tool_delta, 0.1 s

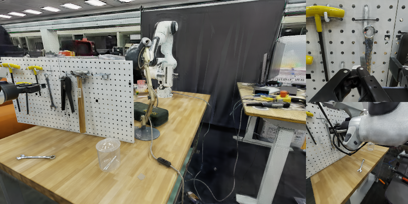R -551 159 747, 31 0 95, 95 0 -31, 42. Camera 444, 0 30 95, 100 -1 0

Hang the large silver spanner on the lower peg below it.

R491490528504500500501
